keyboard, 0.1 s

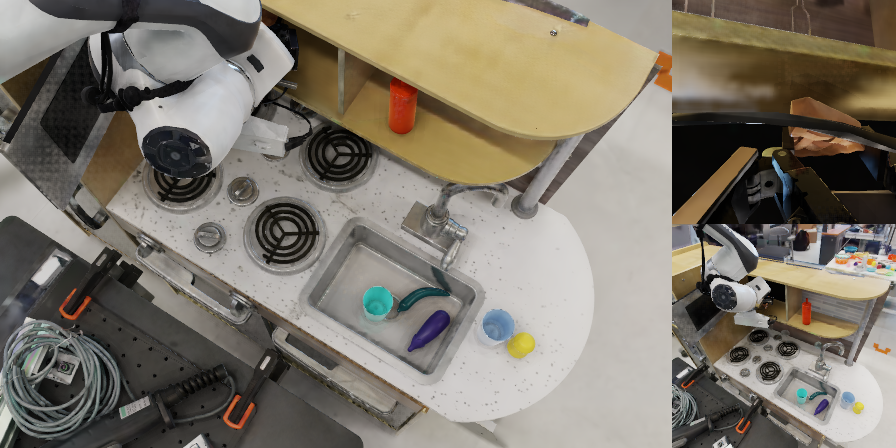R -102 801 589, 15 54 83, -98 -2 19, 51. Camera 1078, 0 94 35, 100 0 0

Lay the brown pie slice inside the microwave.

> x40
